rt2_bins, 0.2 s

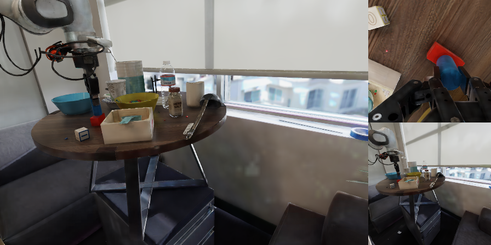R 434 38 84, 0 0 -100, 39 92 0, 29. Camera 66 -596 240, 76 54 -36, 56 -83 -5

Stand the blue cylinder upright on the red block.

0 128 128 128 128 128 127 93
